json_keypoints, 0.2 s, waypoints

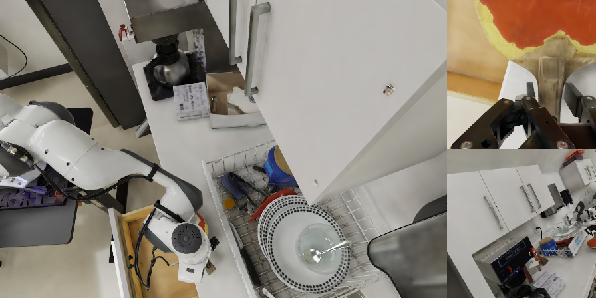R 669 -392 50, 2 0 -100, 85 53 2, 40. Camera 739 -510 1071, 3 45 -89, 100 -8 -1
{"arm": {"points": [665.9, -391.0, 169.9, 643.4, -407.3, 49.4, 694.1, -375.8, 50.4]}}

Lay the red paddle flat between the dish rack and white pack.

{"arm": {"points": [654.9, -386.4, 173.9, 646.5, -391.9, 53.9, 663.7, -381.0, 53.9]}}
